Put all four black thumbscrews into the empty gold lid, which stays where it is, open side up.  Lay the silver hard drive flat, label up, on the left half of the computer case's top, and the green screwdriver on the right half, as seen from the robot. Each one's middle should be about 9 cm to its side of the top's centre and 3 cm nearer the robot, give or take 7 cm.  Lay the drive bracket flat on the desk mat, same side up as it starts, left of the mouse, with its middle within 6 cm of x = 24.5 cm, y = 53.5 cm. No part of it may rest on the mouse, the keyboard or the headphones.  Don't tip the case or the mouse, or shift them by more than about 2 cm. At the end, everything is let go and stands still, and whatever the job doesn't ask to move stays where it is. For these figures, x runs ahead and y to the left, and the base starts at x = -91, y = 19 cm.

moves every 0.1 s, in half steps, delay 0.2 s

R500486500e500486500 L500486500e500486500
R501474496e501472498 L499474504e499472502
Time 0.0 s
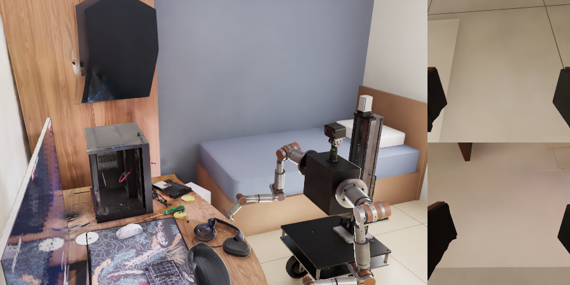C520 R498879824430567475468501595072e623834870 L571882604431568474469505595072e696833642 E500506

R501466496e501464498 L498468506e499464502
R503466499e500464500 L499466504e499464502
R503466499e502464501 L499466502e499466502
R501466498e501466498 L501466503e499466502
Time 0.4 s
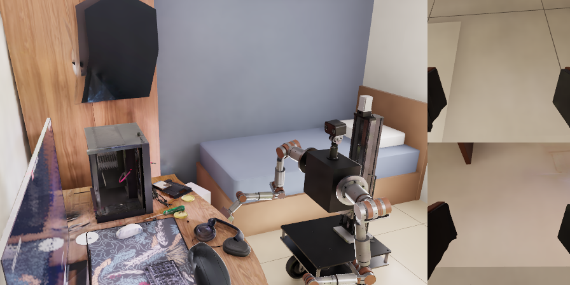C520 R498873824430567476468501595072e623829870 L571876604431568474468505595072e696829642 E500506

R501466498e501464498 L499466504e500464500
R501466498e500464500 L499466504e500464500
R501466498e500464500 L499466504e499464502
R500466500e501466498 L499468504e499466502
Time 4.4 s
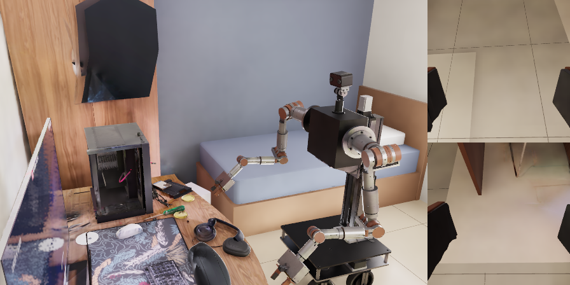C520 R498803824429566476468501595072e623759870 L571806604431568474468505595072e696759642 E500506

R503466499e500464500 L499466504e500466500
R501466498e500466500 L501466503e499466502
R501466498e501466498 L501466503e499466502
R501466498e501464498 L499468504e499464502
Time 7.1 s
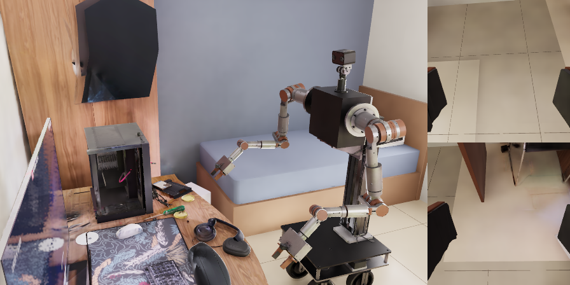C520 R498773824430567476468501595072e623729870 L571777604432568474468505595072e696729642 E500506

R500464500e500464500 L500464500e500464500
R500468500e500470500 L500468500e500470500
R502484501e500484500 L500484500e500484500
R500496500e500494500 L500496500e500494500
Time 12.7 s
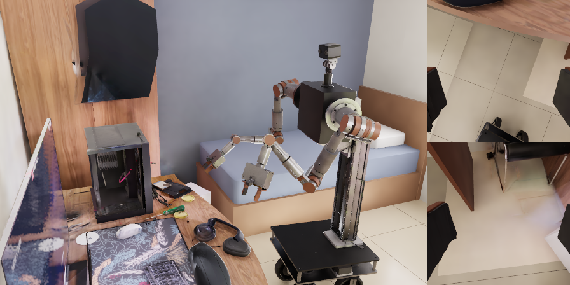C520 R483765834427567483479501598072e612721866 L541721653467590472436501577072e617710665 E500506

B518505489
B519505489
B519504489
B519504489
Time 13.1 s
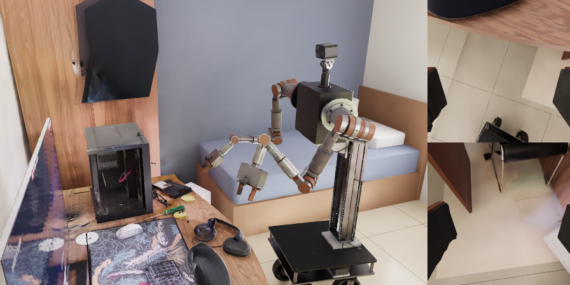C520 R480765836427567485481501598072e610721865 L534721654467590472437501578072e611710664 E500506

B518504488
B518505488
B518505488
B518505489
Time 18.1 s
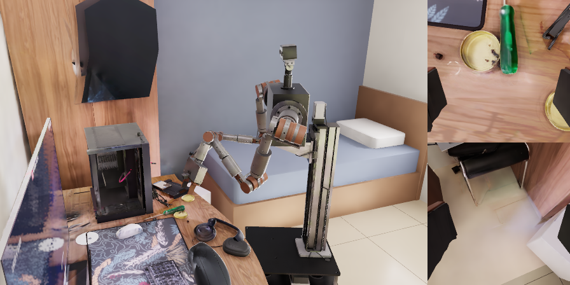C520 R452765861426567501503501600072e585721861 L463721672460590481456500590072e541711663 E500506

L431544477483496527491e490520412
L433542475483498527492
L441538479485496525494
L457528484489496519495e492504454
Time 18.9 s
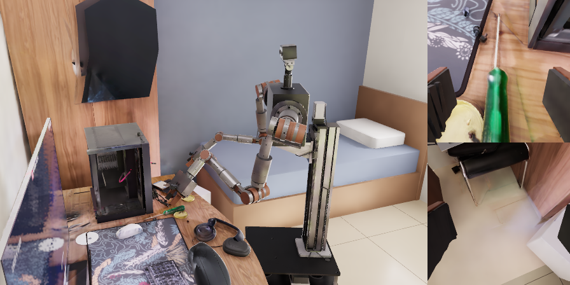C520 R452765861426567501503501600072e585721861 L443733666438571466451500587058e540715644 E500506

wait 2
L492516494500502500493
L481532487500502502493
L483542485500502500493
L487544487498502500494
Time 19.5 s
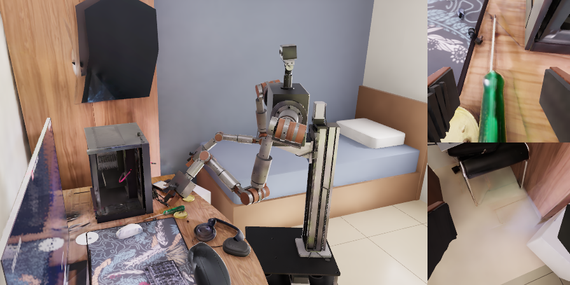C520 R452765861426567501503501600072e585721861 L441735666437570467453499588053e540715642 E500506

L494538492
L500532498
L500516500500500500465e497500488
L500506498500500498465e495498488
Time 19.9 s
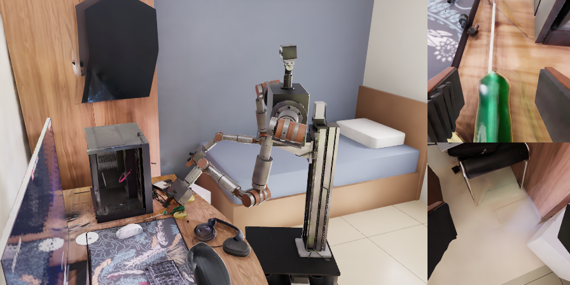C520 R452765861426567501503501600072e585721861 L438744664436570467454500589048e541716639 E500506

L500500498500502500485
L500498500500500500490
L500500500500500500490
L500500500500500500490
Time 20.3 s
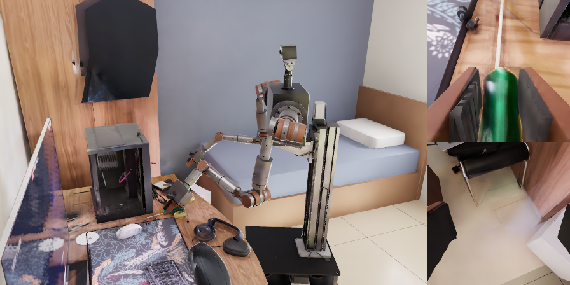C520 R452765861426567501503501600072e585721861 L438745663436570467454500589023e541716638 E500506

L500482500
L500466500
L498454500
L498448502
L498456502
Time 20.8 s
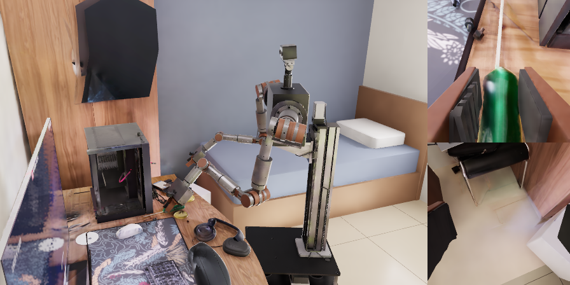C520 R452765861426567501503501600072e585721861 L439741662437570466454501589023e540715638 E500506

L498468502
L500486502
L500496502
hold
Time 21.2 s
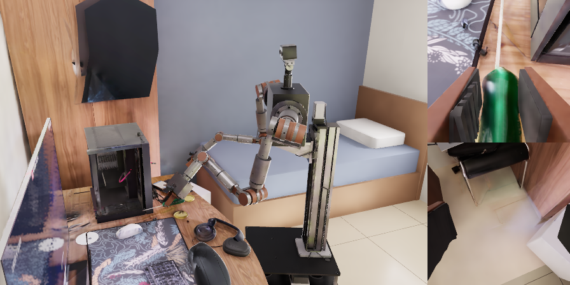C520 R452765861426567501503501600072e585721861 L438733663436570466454500589023e537714639 E500506

hold
L501484488502502498490
L503468480504502496490
L502444464504502492490
L504426454505504488490
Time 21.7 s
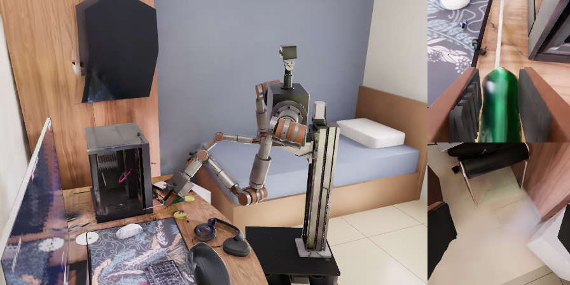C520 R452765861426567501503501600072e585721861 L439731662437571468455500589023e536714639 E500506

L501406444507506488490
L501396438507506488490
L495388442507506488490
L492384450507506488490
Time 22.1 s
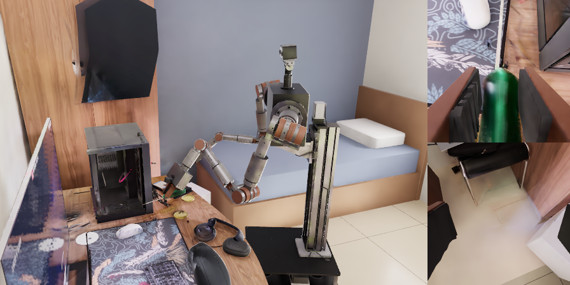C520 R452765861426567501503501600072e585721861 L441715652444578474459501591023e527709636 E500506

L482378461506510496490e418430510
L474374469504514502490e426428510
L471376479502516506490
L467374486499520512490
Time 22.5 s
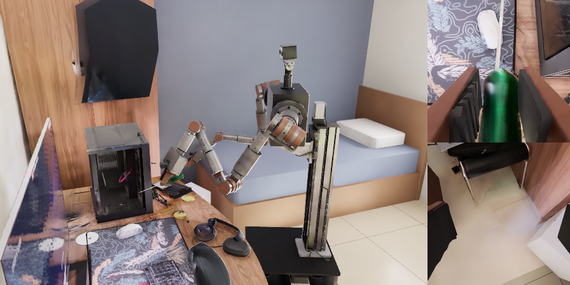C520 R452765861426567501503501600072e585721861 L439691642448583481466500594023e511696635 E500506

L464376494499520512490
L460378498499520512490
L454380510499520512490e450414510
L451384520499522512490e457414514
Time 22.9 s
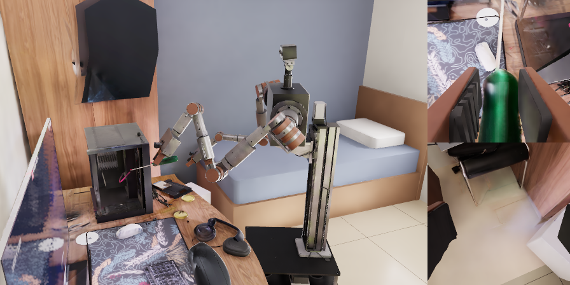C520 R452765861426567501503501600072e585721861 L432665640440579489480499598023e498679634 E500506

L444402547499524512490
L437418565499522512490
L436448585500520508490
L437470599502520506490
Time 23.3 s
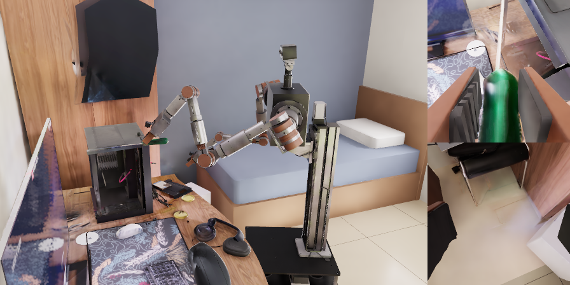C520 R452765861426567501503501600072e585721861 L421643646432574498497499600023e490663637 E500506

L441488605500520506490
L443498607500518506490
L441504609500516504490
L441502609500516504490
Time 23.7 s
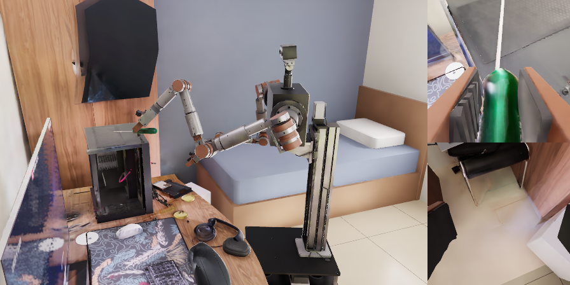C520 R452765861426567501503501600072e585721861 L407638667429570509512499599023e487656644 E500506

L443502609500518506490
L443502609500518506490
L443502605500516504490
L445500605500516504490
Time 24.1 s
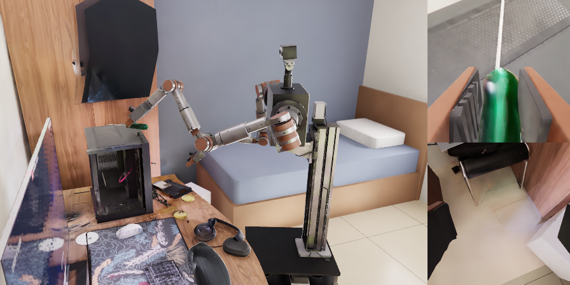C520 R452765861426567501503501600072e585721861 L394639691428567519524499597023e487650652 E500506

L454510586500514504490
L463520568500510504490
L476534539
L489542521e500510494
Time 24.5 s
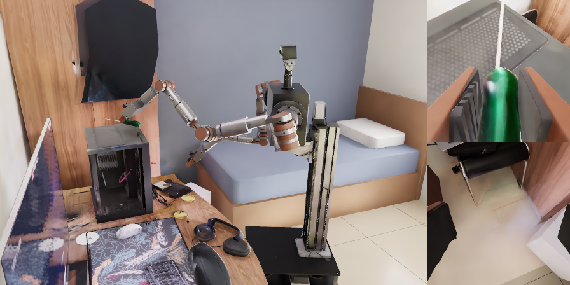C520 R452765861426567502503501600072e585721861 L382641711428564527535499594023e487642660 E500506

L494536508e497516486
L498528500
L500514500500500500540
L500504500500500500540
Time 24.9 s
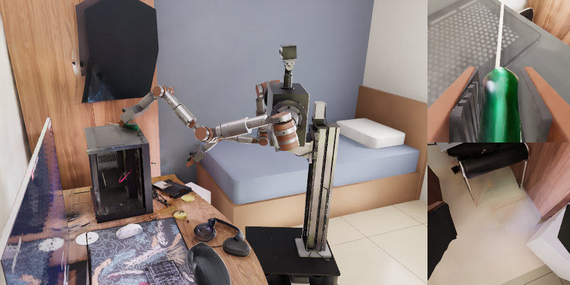C520 R453765861426567502503501600072e585721861 L380648716428564529537500593023e487643660 E500506

L500500500500500500532
L500500500500500500510
hold
hold
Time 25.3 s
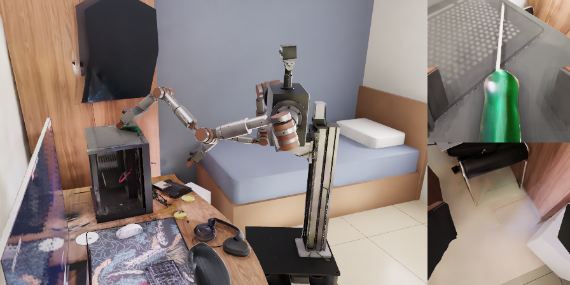C520 R453765861426567502503501600072e585721861 L380649716428564529537500593071e487644660 E500506

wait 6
L508480496
L517460489
L548456496500512500500
L578462506500522498500
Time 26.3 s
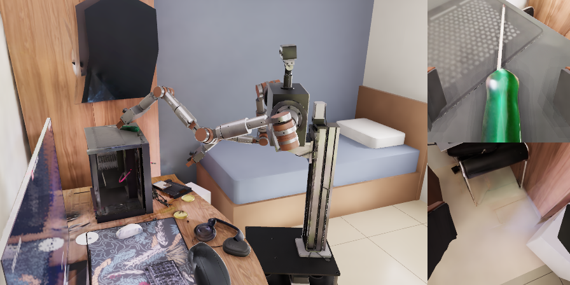C520 R453765861426567502503501600072e585721861 L381647715428564528537500593072e487644660 E500506

L601482515500532498500
L615496524500540498500
L619514526500544498500
L620522528498546498500
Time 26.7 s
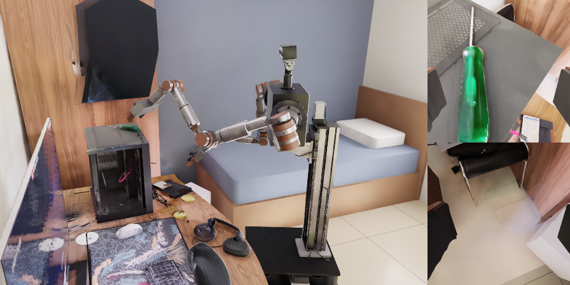C520 R453765861426567502503501600072e585721861 L400640718436565541554500584072e487650657 E500506

L608548531498536498500
L598566533500526498500
L584590532500516498500e535586488
L570602533500506500500e543592486
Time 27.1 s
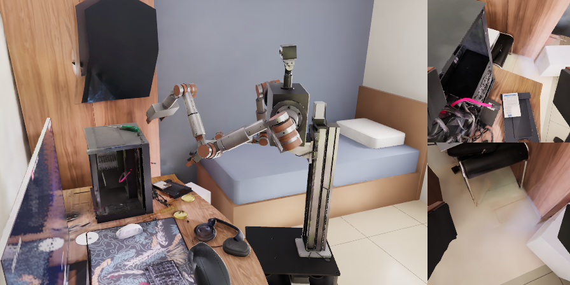C520 R453765861426567502503501600072e585721861 L424647723451566557576500565072e491663654 E500506

L560612531
L552616531500504498500
L548618532
L547620528498504498500
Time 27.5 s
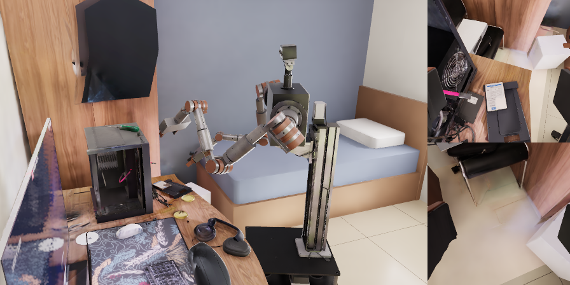C520 R453765861426567502503501600072e585721861 L438668730454566560579500561072e500682652 E500506

L535624522e559568471
L523626519500504500500e556560463
L496628504498494500500
L478628495498484498500
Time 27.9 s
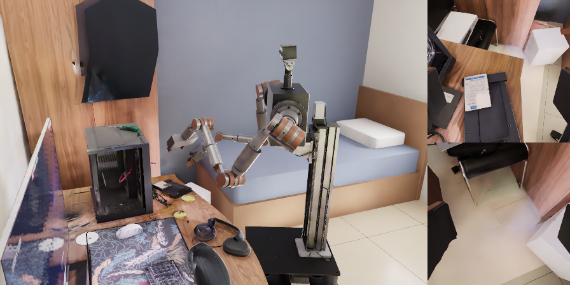C520 R453765861426567502503501600072e585721861 L446693736456565562581500558072e513697649 E500506

L457616488500482498500
L441606481500484498500
L443584479498486498500
L453568482498488498500
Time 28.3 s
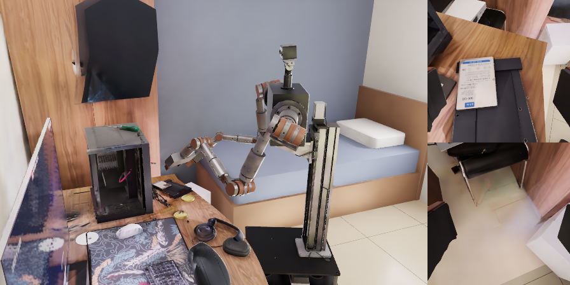C520 R453765861426567502503501600072e585721861 L439718735450566556575500566072e523705646 E500506

L469544490500492500500e496498490
L482528493e493496488
L492512494
hold
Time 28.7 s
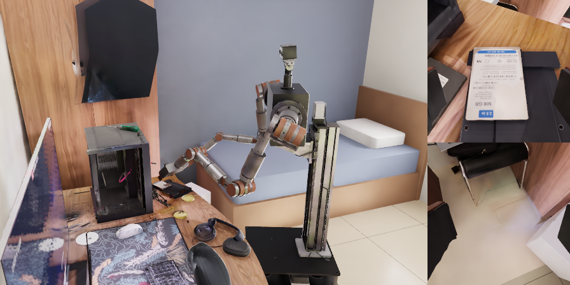C520 R453765861426567502503501600072e585721861 L430731732446566552569499572072e523706645 E500506

hold
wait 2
L493512510496498504500
L485522521492498506500
L484528531490500508500
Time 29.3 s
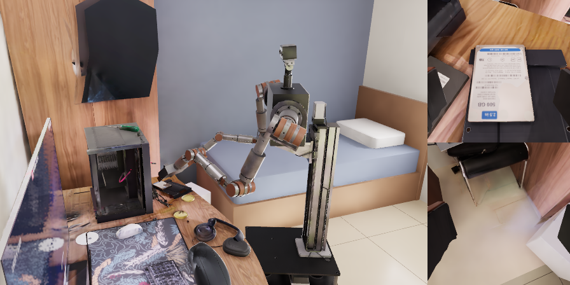C520 R453765861426567502503501600072e585721861 L429732732445566551569501572072e523706645 E500506

L480530535489500513500
L485526527491500510500
L491518520494500506500e484488505
L495516510e482488491
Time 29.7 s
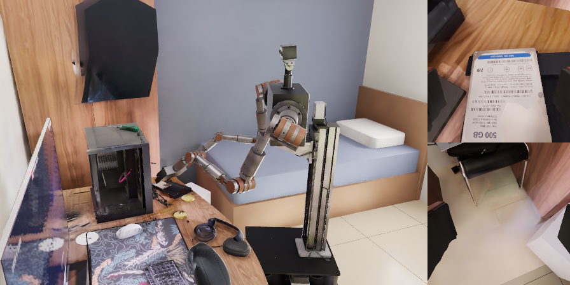C520 R453765861426567502503501600072e585721861 L425738737440566546568511572073e523705651 E500506

L496518500
L498510496
L498504496
L494502494
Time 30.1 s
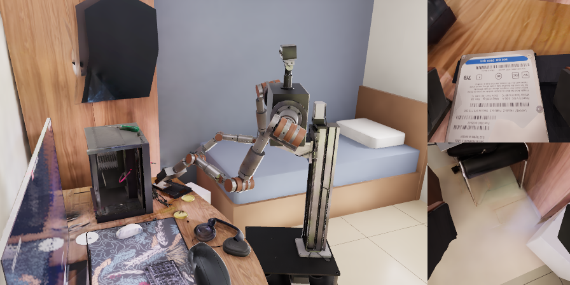C520 R453765861426567502503501600072e585721861 L424742740439565545568514572073e521703651 E500506

L492500490e481490483
L494498492e481490483
L496498496
L498504498
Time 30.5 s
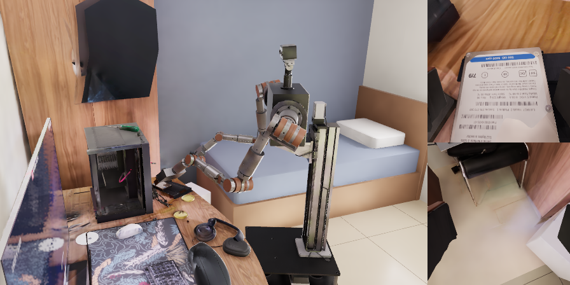C520 R453765861426567502503501600072e585721861 L423742738439565545568513572073e519703649 E500506

L498508498
L498508496
L498508496
L498506498511500487500
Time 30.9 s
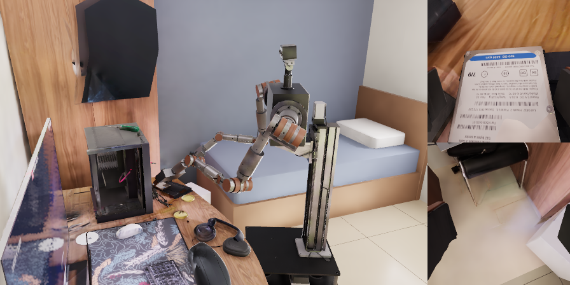C520 R453765861426567502503501600072e585721861 L422743738439565545568514572073e518702648 E500506

L498504498523500477500e473482473
L494500494513500487500
L496500494
L500498500500500500486
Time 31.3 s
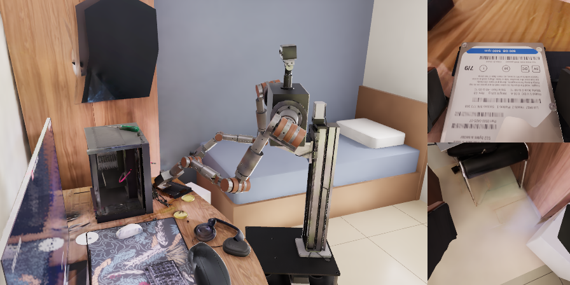C520 R453765861426567502503501600072e585721861 L422744737445566551569500573072e516701645 E500506

L500498500500500500486
L500500500500500500488
L500500500500500500488
L500500500500500500488
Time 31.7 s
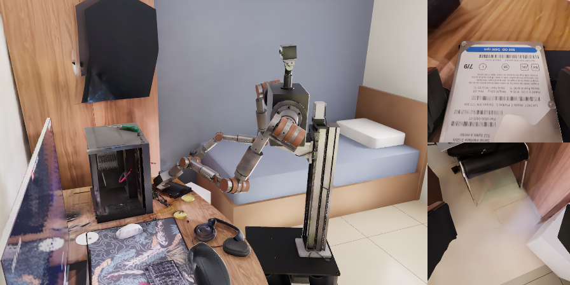C520 R453765861426567502503501600072e585721861 L421744737445566551568500573071e515700644 E500506

L502482502
L504466502
L518458509
L535456516
L533466514
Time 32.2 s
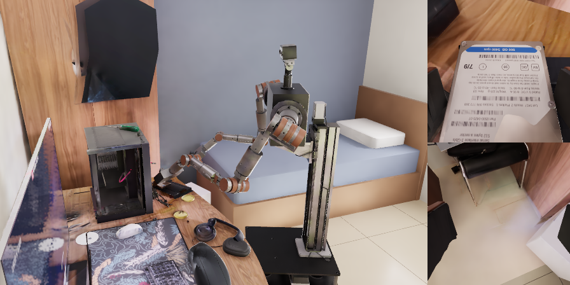C520 R453765861426567502503501600072e585721861 L423740738446566551569500573071e515700644 E500506

L523478511
L510490505
L504498502
hold
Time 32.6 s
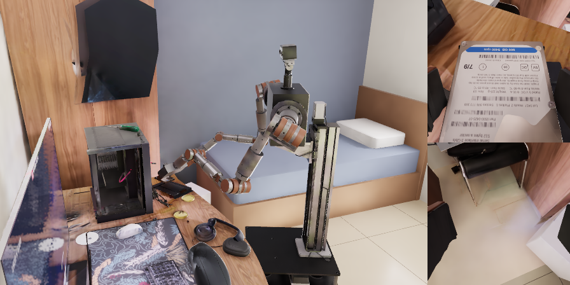C520 R453765861426567502503501600072e585721861 L428734739445566551569500573071e517701644 E500506

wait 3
L518488505500504500490
L538478508500508500490
L561460511500514500490
L577446510500520500490
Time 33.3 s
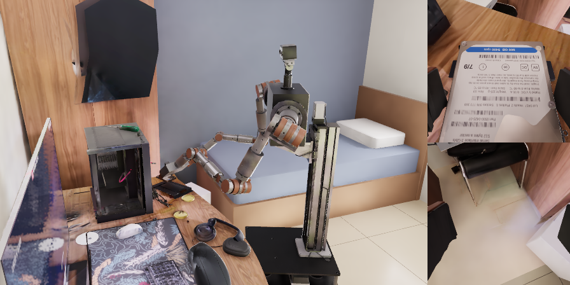C520 R453765861426567502503501600072e585721861 L431732741447566553570500571071e517702644 E500506

L554414491500518500490
L526390469500514500490
L498378456500510502490
L483380451500508502490
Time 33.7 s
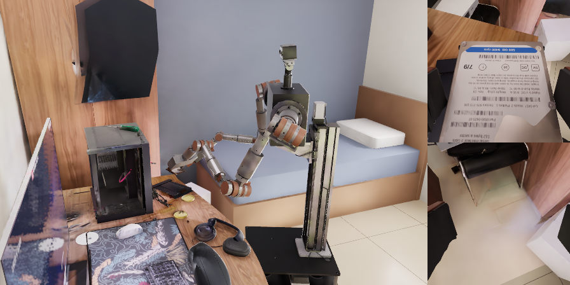C520 R453765861426567502503501600072e585721861 L445718740455567559579499562071e515700638 E500506

L473378447502506502490
L471380445502504502490e451442478
L469380445500504502490e453436482
L471380449500504502490
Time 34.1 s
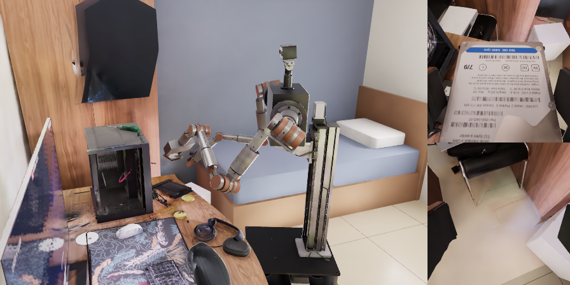C520 R453765861426567502503501600072e585721861 L442693730458567561582499557071e504689631 E500506

L469378447500504502490
L469380445500506502490
L467380444
L467382444502504502490
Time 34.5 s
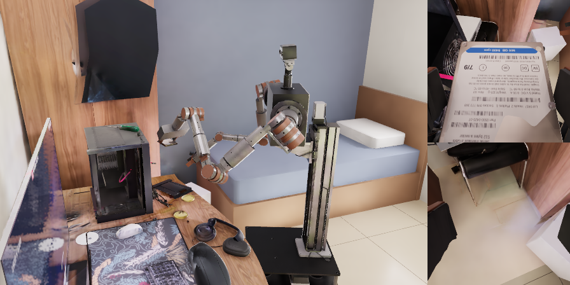C520 R453765861426567502503501600072e585721861 L436668719460567563584500554071e494674627 E500506

L453394438502506502490
L438402429
L422426424500490500490
L408448423500480500490e490448495
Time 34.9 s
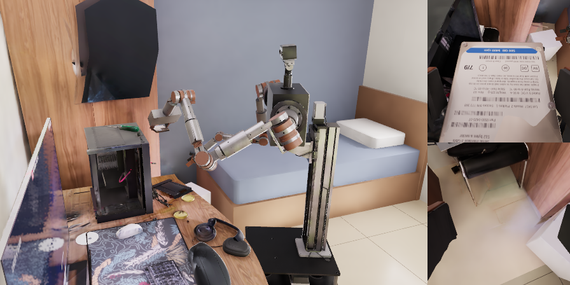C520 R453765861426567502503501600072e585721861 L428646706463566565587500550071e487657622 E500506

L400476425500478500490e494464500
L396490429502478500490
L403504433500478500490
L409506436500480500490
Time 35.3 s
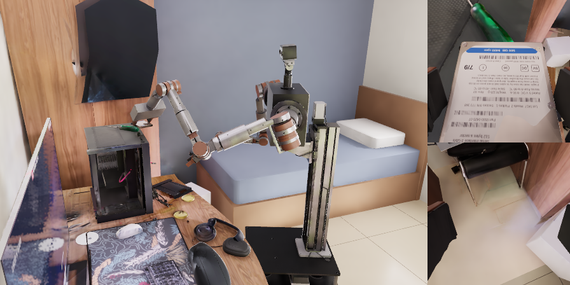C520 R453765861426567502503501600072e585721861 L408638690454566559579500561071e485645620 E500506

L434526455500488500490
L457544472
L475550485
L488546493e504532506
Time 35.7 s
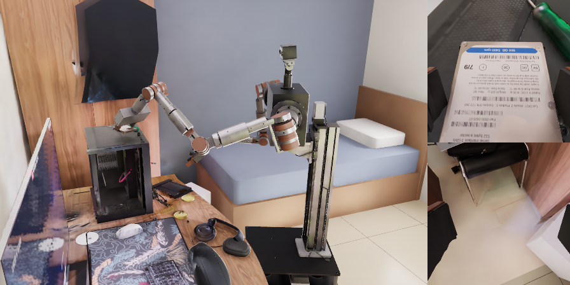C520 R453765861426567502503501600072e585721861 L391641679448566554572500570071e484641619 E500506

L494538496e504530508
L498530500
L500514500500498500514
L500504500
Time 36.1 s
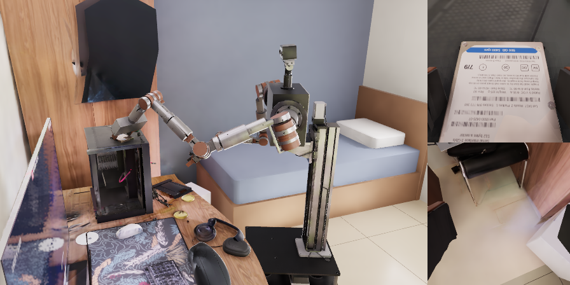C520 R452765861426567502503501600072e585721861 L388651677448566553571500570071e485646620 E500506

hold
hold
hold
hold
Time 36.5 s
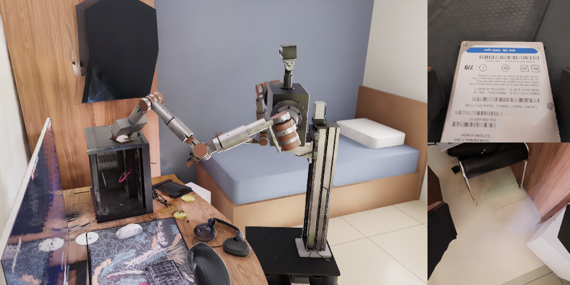C520 R452765861426567502503501600072e585721861 L388651677447566553571500571074e485647620 E500506

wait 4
L504480496
L506460492
L531452476500490498500
L554454461498478494500
L577472446493466490500
L595482437493456488500
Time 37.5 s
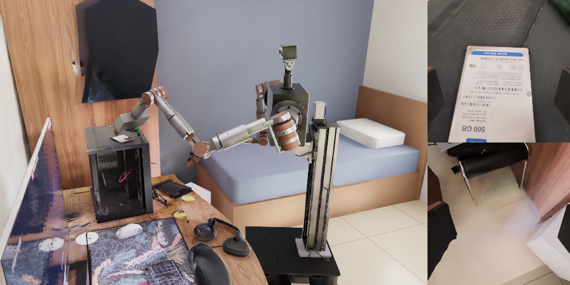C520 R453765861426567502503501600072e585721861 L393644674446567550567499574074e485646618 E500506

L599490435493454486500
L599492435493454486500
L589508441491452488500e501516512
L581524446491450486500e501520518
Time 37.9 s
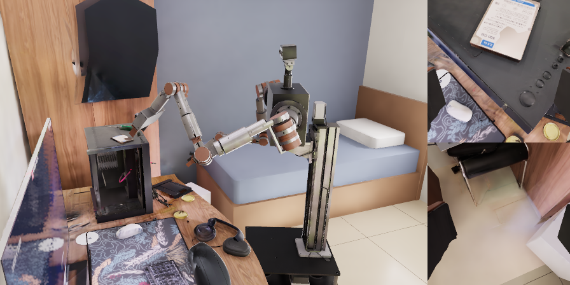C520 R453765861426567502503501600072e585721861 L413640660440576527538497592074e487650613 E500506

L570556454495462480500
L560580457499472478500
L544604466501476478500
L527614475501480480500
